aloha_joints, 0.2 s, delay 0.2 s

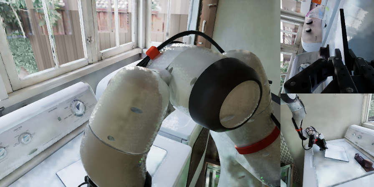R joints 45 30 0 -122 -55 83 54, 418 101 63, 18 -97 -15, -25 10 -96, 18. Camera 130 475 606, 34 -83 -44, -93 -38 0
[0.791, 0.517, 0.001, -2.131, -0.959, 1.446, 0.934, 0.20]

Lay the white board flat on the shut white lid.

[0.713, 0.431, 0.052, -2.175, -0.870, 1.570, 0.700, 0.39]
